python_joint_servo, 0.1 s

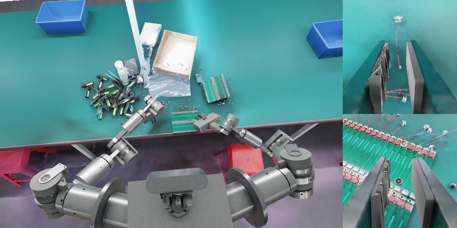R joints 130 -56 -134 -100 22 69 34, 531 -196 75, 68 36 -64, 45 -89 -3, 17. L joints 32 104 -54 -35 -19 96 -83, 549 121 27, 0 0 -100, 57 -82 0, 13. Camera -105 10 1381, 46 -2 -89, -8 -100 -2
right.servo_j([2.264, -0.977, -2.341, -1.752, 0.379, 1.197, 0.600])
right.gripper.move(0.017)
left.servo_j([0.563, 1.808, -0.941, -0.612, -0.324, 1.678, -1.454])
left.gripper.move(0.013)

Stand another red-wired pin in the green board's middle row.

right.gripper.move(0.018)
left.servo_j([0.564, 1.796, -0.909, -0.616, -0.350, 1.671, -1.465])
left.gripper.move(0.012)
